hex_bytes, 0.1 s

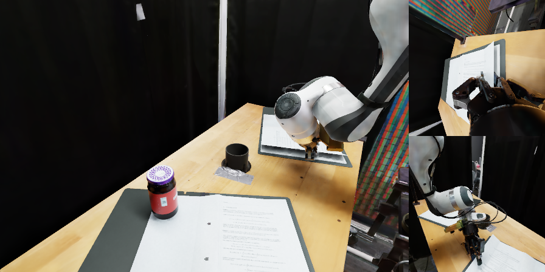R 404 435 667, 57 67 47, -20 67 -72, 32. Camera 474, 0 50 87, 100 1 0

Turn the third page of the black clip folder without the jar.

800800800800800800FF9
